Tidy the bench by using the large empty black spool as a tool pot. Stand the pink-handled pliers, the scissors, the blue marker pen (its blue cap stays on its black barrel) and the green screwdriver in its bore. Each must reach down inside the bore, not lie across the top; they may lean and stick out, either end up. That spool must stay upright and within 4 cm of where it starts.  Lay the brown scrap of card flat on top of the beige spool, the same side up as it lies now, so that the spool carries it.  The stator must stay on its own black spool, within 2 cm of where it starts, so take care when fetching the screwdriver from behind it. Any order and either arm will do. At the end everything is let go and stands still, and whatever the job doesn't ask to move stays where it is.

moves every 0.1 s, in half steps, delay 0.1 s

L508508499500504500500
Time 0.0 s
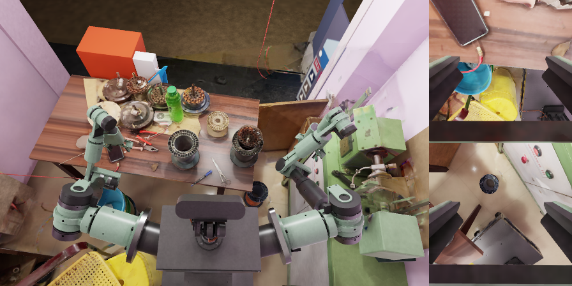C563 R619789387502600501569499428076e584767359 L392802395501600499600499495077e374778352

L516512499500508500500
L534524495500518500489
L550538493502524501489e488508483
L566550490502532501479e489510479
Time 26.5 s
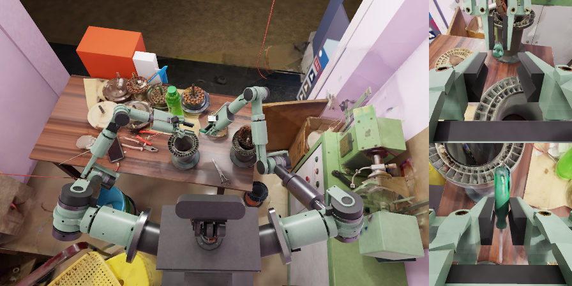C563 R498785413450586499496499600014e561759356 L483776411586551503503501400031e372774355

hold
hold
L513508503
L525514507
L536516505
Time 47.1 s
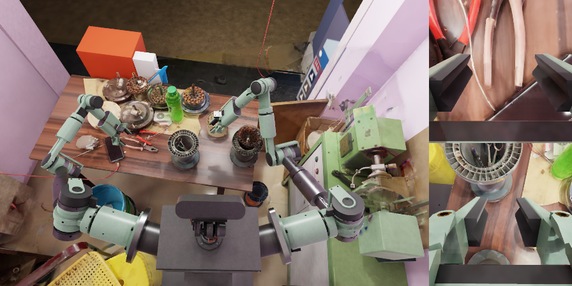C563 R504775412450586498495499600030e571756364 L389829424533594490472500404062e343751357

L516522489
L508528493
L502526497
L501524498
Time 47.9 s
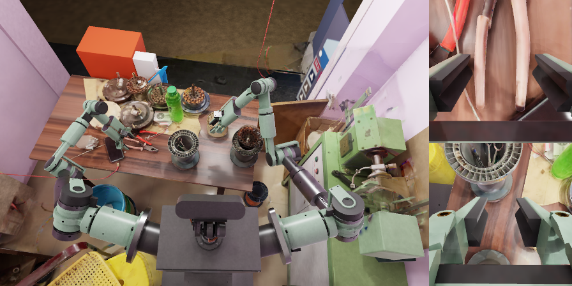C563 R504775412450586498495499600030e571756364 L391837422533594490472500404062e344755356

L502498501500500500460
L500500500500500500460
L500494503502500501460
L502494501500500500460
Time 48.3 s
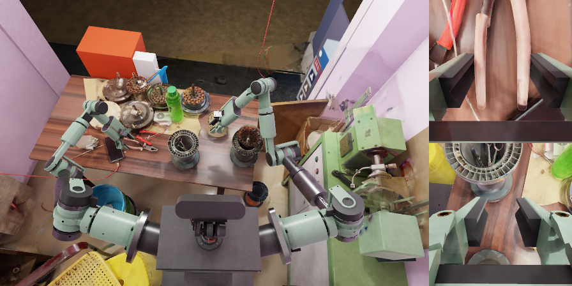C563 R504775412450586498495499600030e571756364 L391837422532594490472500404054e344755356

L500498500500500500460
hold
hold
hold
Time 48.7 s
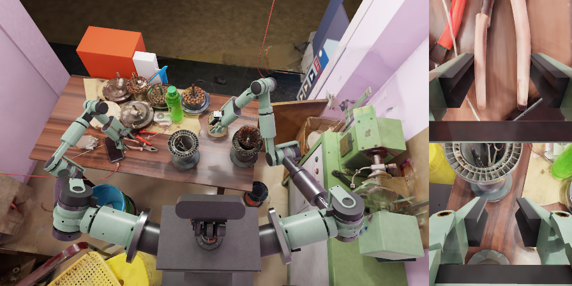C563 R504775412450586498495499600030e571756364 L391836422532594490472500404054e344755356

hold
L500486500
L503470500
L511442496502504507490
L519418492505508514490
L526396489508512516490
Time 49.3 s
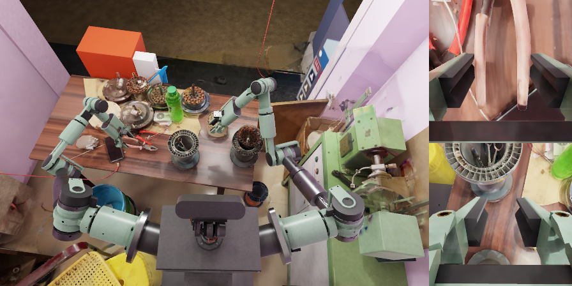C563 R504775412450586498495499600030e571756364 L392827420528595490470499405054e343752357

L530384487508514519490
L534382488510516520490
L535382487510516520490
L537382488509514522490e549462558
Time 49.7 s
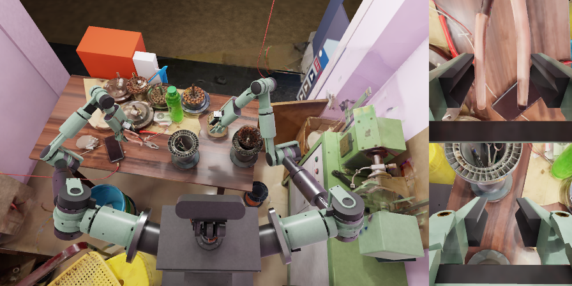C563 R504775412450586498495499600030e571756364 L399803417513599494461499408054e345743365

L541382489510514523490e563460563
L553386490513514525490
L559388492515514527490
L572398492517514528490
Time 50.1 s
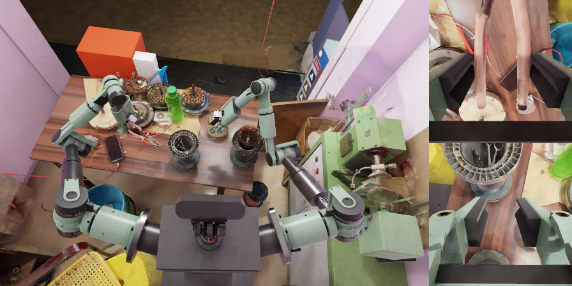C563 R504775412450586498495499600030e571756364 L408778415494600501453498412054e360733378

L583406493519514532490
L599424492522514537490
L609436495525514537490
L615448497525514537490
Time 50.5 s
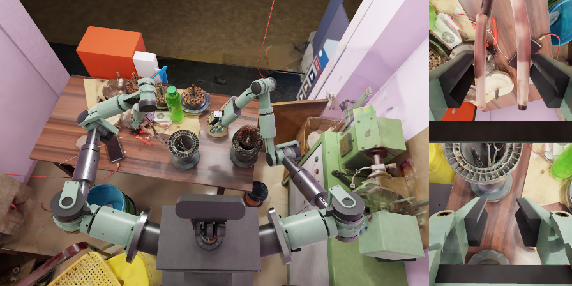C563 R504775412450586498495499600030e571756364 L427760413470594517445497417054e388720389

L618454497526512538490e663430501
L606462496525510534490e645430488
L595466497523508530490
L567478498517506521490
